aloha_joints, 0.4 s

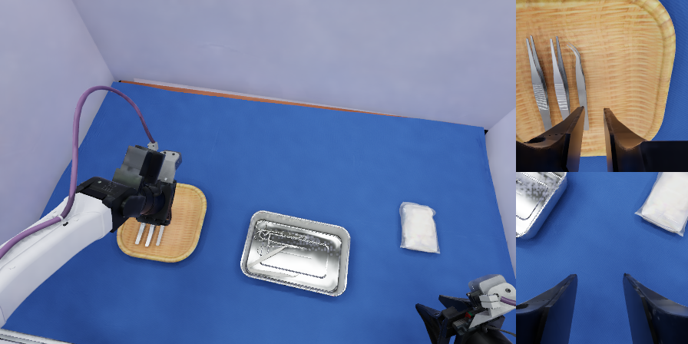R joints -30 48 33 -35 -46 -39, 237 -316 142, 74 40 -54, 47 -88 0, 44. L joints -9 95 62 -34 -4 -7, 339 254 66, 38 0 -93, -2 -100 -1, 19. Camera 143 -1 749, 45 7 -89, 17 -99 0
[-0.164, 1.665, 1.079, -0.591, -0.063, -0.122, 0.21, -0.520, 0.831, 0.584, -0.606, -0.800, -0.685, 0.51]

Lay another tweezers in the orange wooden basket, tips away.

[-0.362, 1.662, 1.148, -0.633, -0.033, -0.078, 0.21, -0.520, 0.831, 0.584, -0.606, -0.800, -0.685, 0.50]
